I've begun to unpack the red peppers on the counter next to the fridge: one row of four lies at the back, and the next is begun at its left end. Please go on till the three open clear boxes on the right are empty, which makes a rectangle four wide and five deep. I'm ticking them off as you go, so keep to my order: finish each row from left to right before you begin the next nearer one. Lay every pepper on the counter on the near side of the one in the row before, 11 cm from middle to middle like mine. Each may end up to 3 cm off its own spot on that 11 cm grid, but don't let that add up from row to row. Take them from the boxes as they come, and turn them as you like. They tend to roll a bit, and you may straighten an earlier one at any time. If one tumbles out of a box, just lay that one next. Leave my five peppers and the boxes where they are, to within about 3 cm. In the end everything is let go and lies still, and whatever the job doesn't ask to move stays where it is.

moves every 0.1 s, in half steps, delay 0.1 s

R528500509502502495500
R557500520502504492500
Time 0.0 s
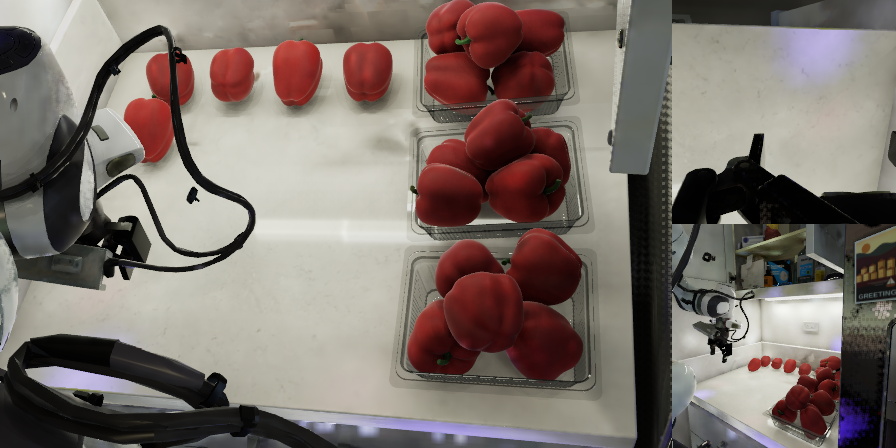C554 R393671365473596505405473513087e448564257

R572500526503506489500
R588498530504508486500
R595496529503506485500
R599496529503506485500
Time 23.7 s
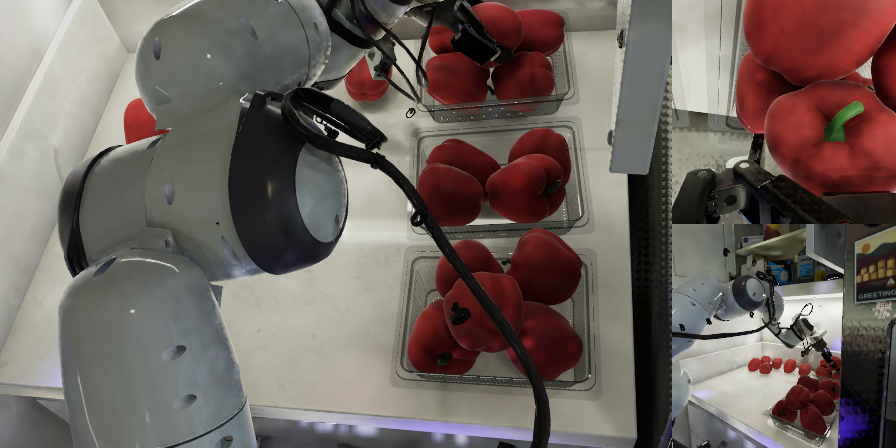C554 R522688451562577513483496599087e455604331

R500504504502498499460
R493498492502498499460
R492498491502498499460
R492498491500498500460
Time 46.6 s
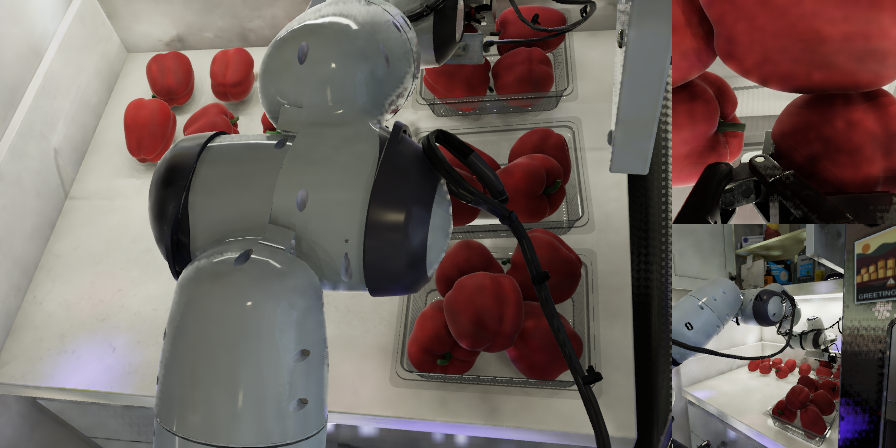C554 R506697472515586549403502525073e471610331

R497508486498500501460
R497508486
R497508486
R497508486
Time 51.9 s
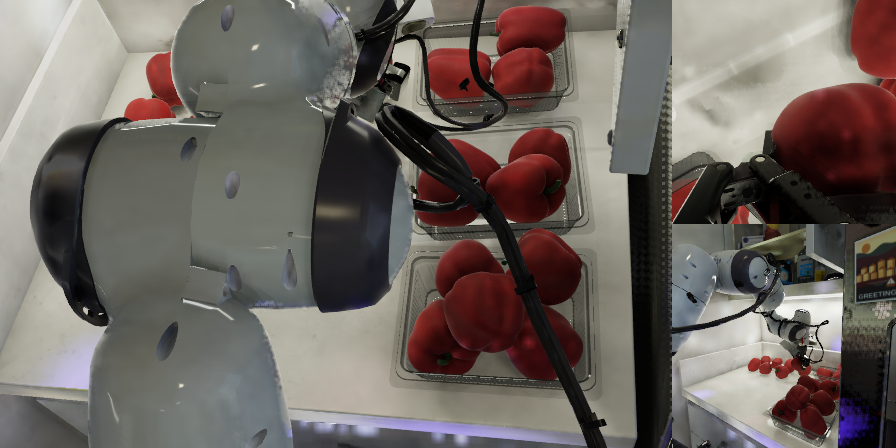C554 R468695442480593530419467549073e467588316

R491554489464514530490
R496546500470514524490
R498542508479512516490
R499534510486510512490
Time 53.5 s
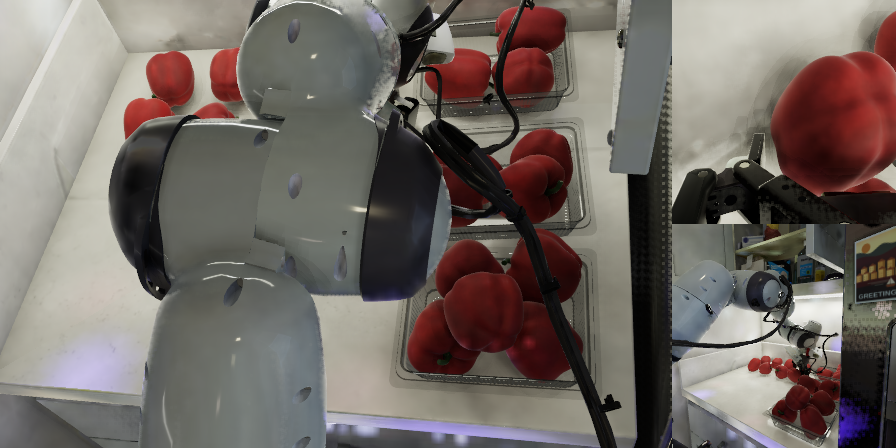C554 R466709440466593514428465559087e471598323

R504504502496504500500
R503504501
hold
hold
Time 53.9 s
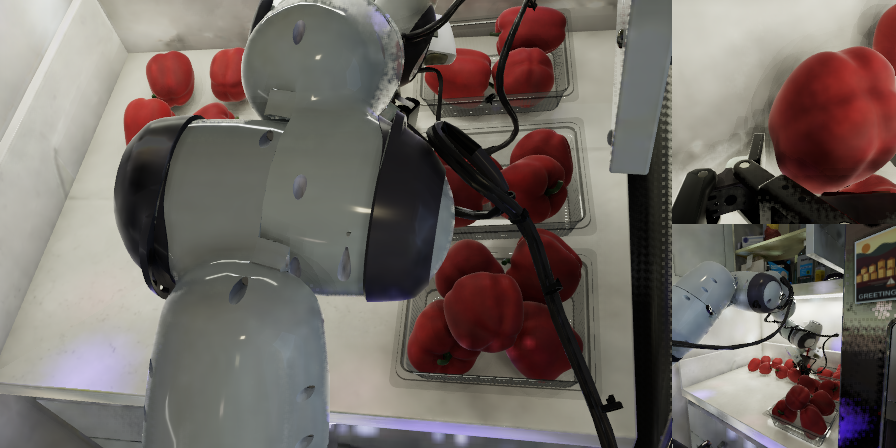C554 R467709440466593514429465561087e472598324

hold
hold
hold
hold
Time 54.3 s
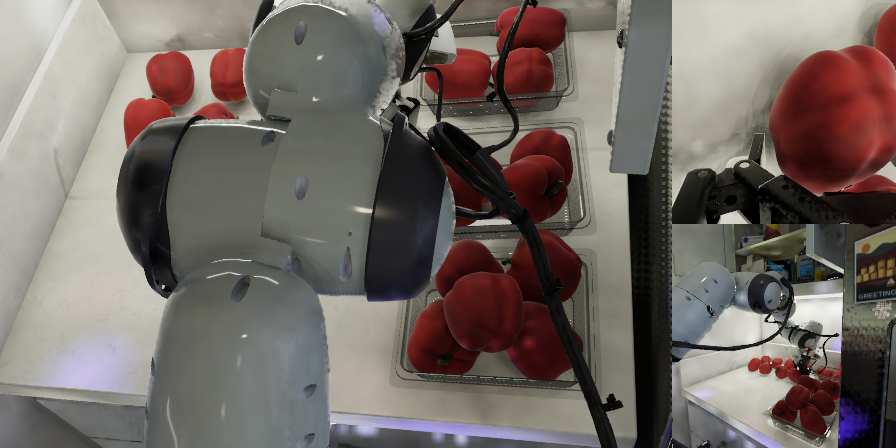C554 R467709440466593513429465561087e472599324

hold
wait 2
R508480498
R515460498
R525428488500502500500
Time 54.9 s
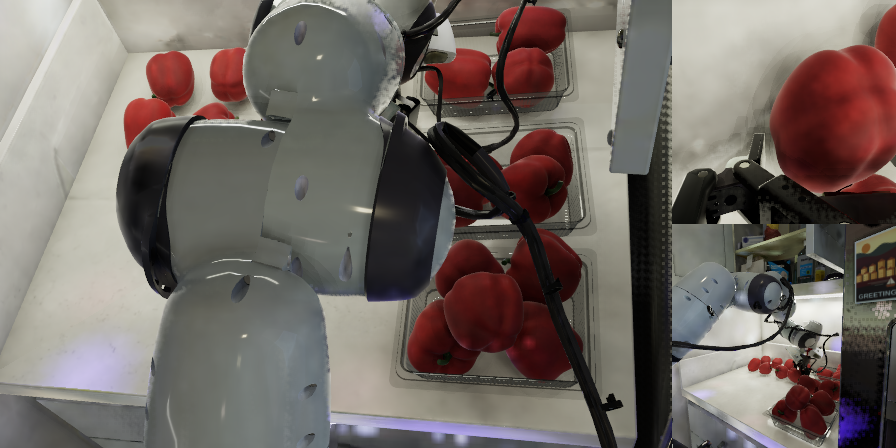C554 R467708441466593513429466561087e472598323

R534402474
R529398449496518498500
R520404429495534496500
R501428405493546495500
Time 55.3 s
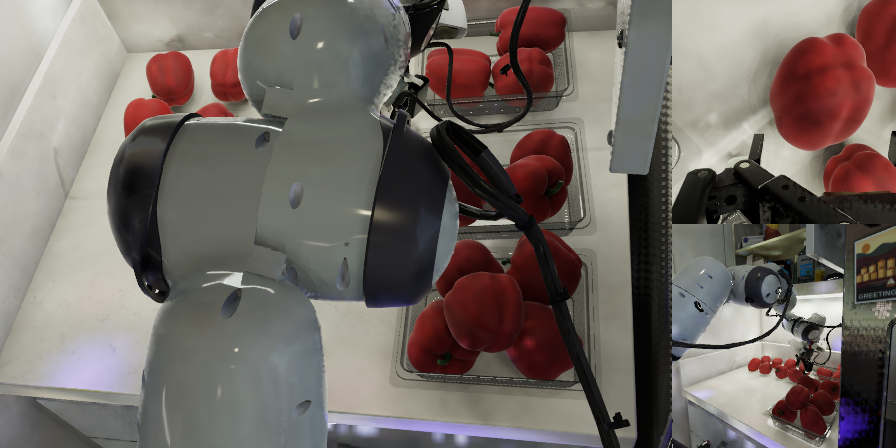C554 R472696439468593515433466566087e471592319

R490448386493550495500
R487464376494554494500
R492472371495556496500
R505476371495558496500
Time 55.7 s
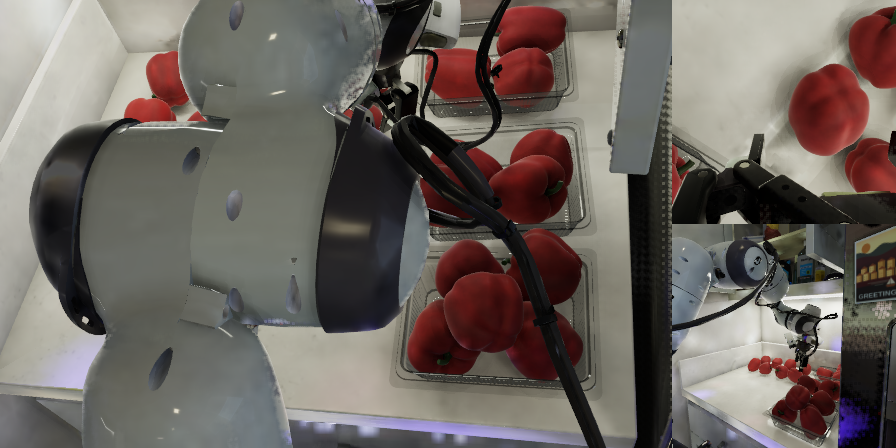C554 R471690427474595516450472582087e467581308

R518474373497558495500
R535472379497558495500
R544472383497558495500
R555472391497558495500
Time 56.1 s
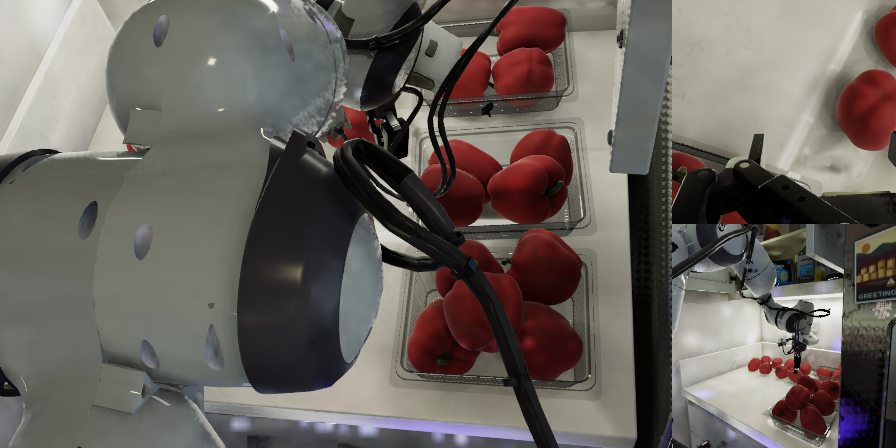C554 R475687412480596518474477594087e462573296

R562474398496558493500
R563476409498554492500
R557478422499548494500
R548482434500540496500
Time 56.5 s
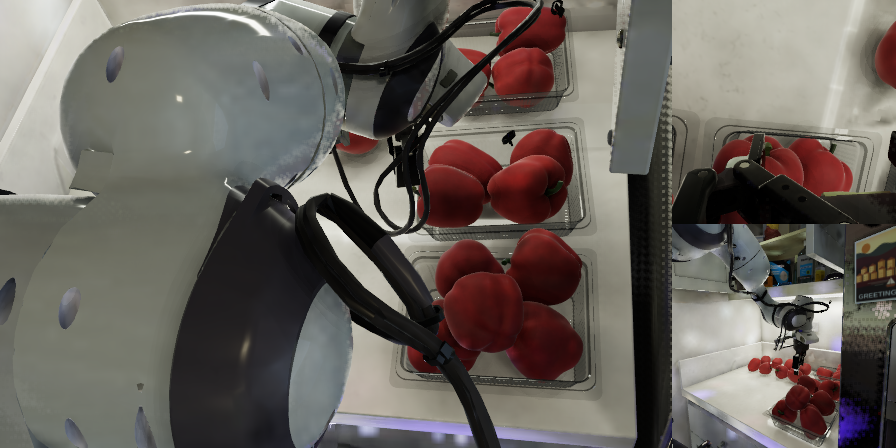C554 R485684401488598518499482598087e460569287

R540486445502530495500
R533488453502522496500
R530490460502518496500
R526492465503514498500
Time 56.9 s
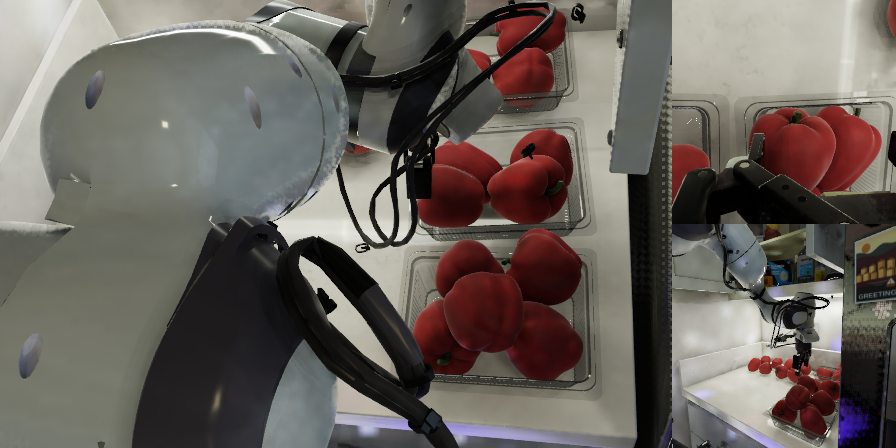C554 R490682396492598518512483598087e459567283

R522492469503512498500
R520492470503510498500
R518492471502508496500
R518492471502508496500
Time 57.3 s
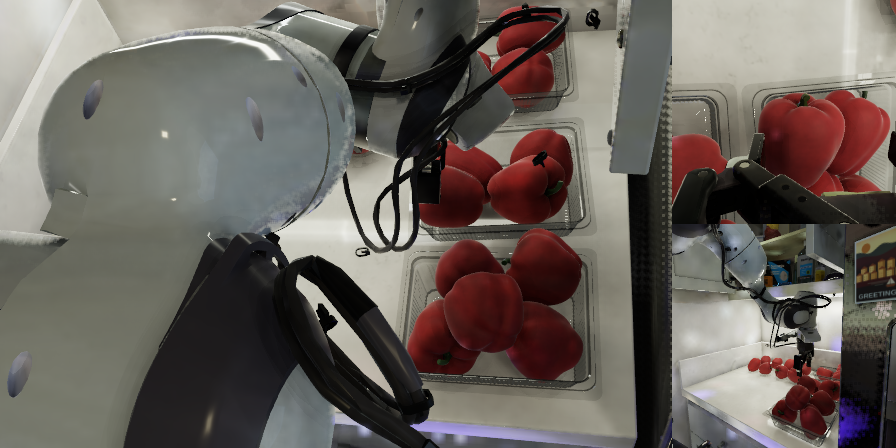C554 R493682394493598518516483597087e459567281

R515494473503508498500
R510494476503506498500
R507496480
R504496482
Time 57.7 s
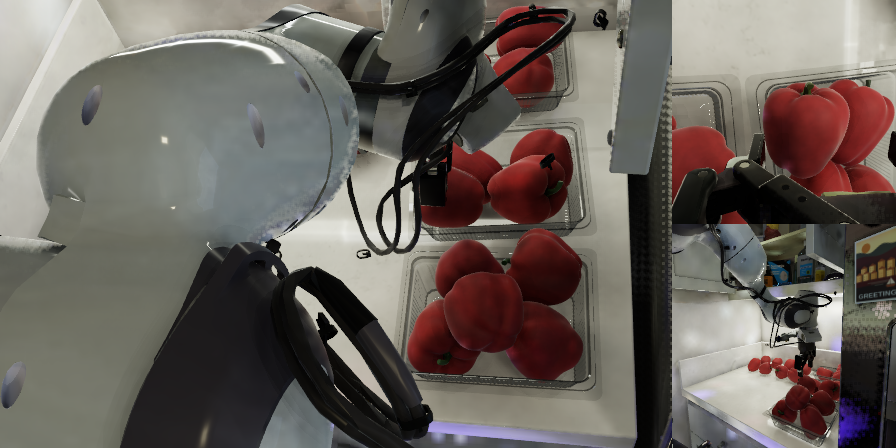C554 R495681392494598518518484597087e459567281

R502496483
R502496483
R502496483
R501496486
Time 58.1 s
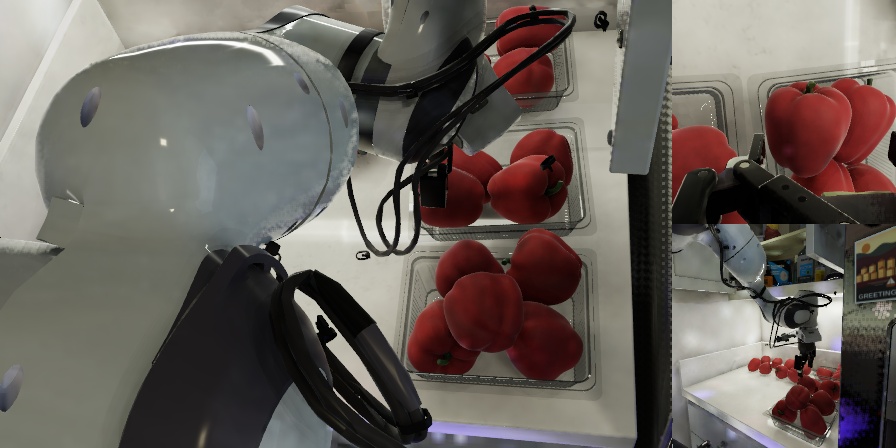C554 R495681391494598518519483597087e459566280

R501496490
R500498496
hold
R498500504
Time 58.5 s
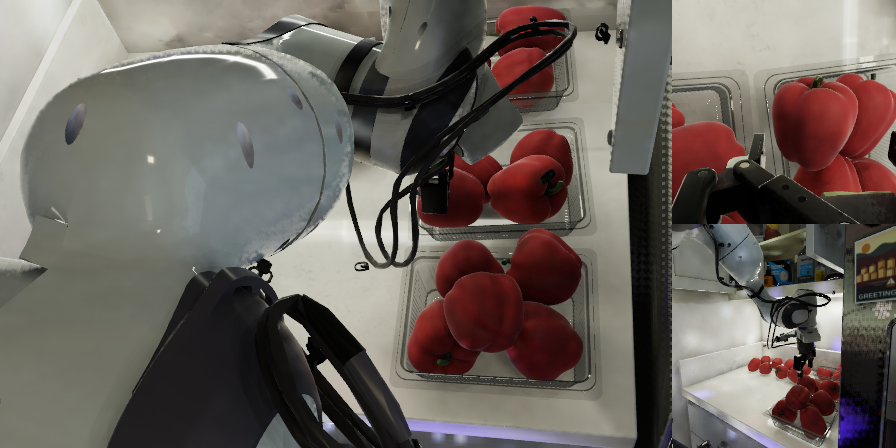C554 R495681390495598519519482596087e458566278

R498502505
R498502505
R498502505
R500502504
R500502504
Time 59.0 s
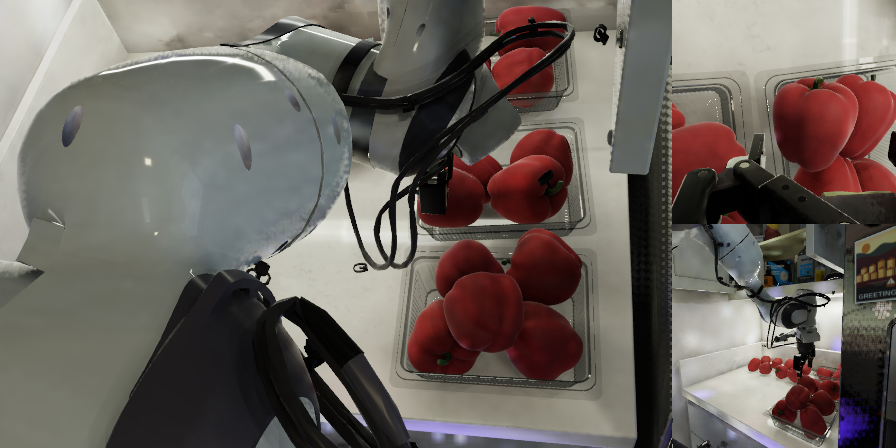C554 R495681390495598520519482596087e458566277

R500502504
R500502504
R500502504
R500502504
R500502504
R500502504
R500500504
R500500504
R502500503
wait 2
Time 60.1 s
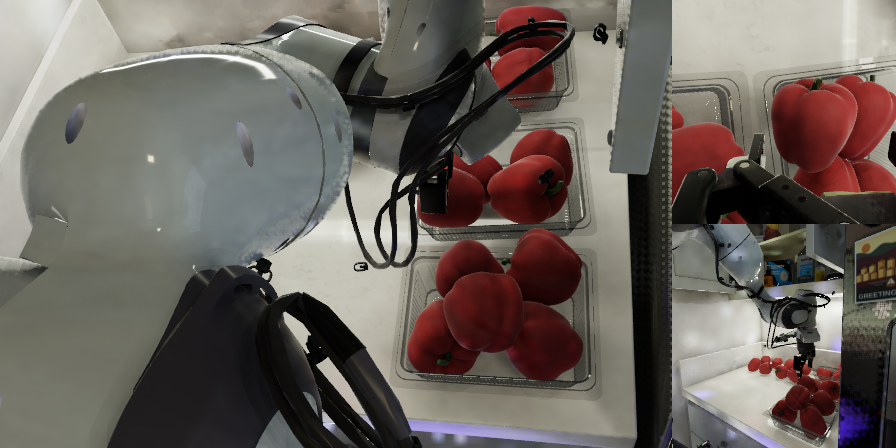C554 R495681390495598519519482596087e458566278

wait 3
R499518507
R500538516499500498500
R497556520
R497570523
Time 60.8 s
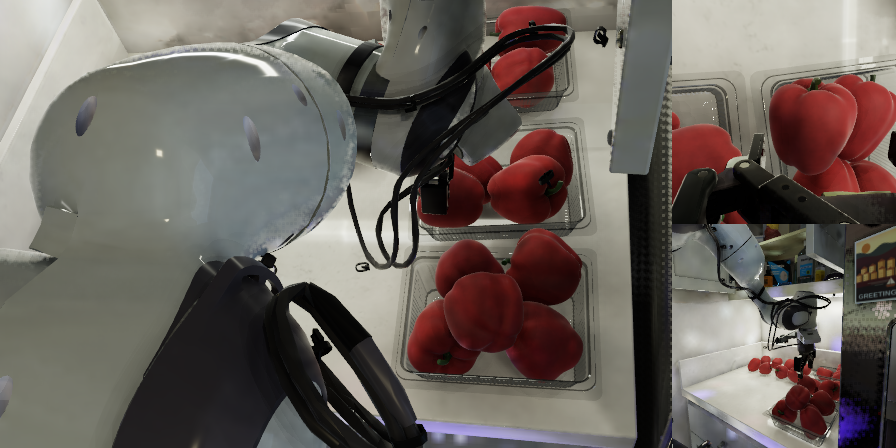C554 R495684391495598520519482596087e459567281

R497570520
R496566518
R497552515
R496540514
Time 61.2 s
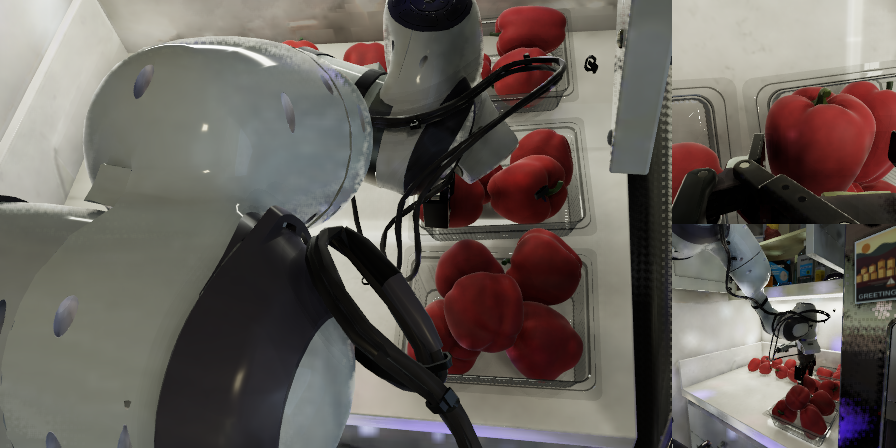C554 R495695393496598519519482597087e461569287

R497526511
R496518509
R494504501500500500460
R493496495500500500460
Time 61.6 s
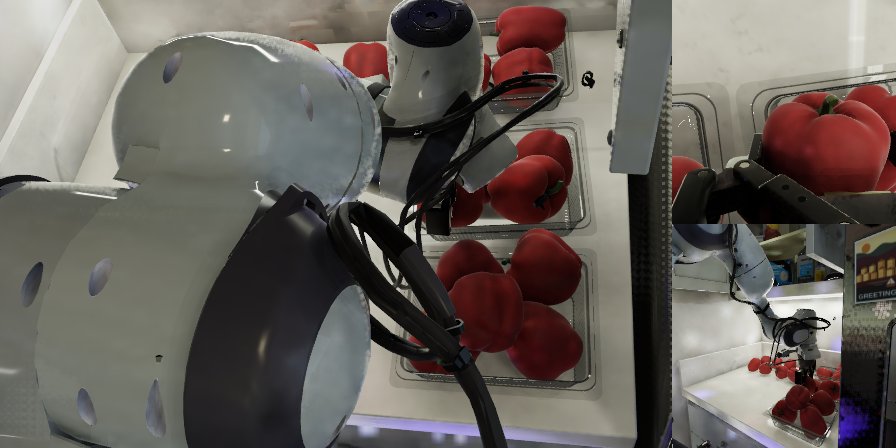C554 R495698395496598519519482597085e462570290

R491496492500500500460
R490500487498500501460
R490500487498500501460
R490500487498500501460
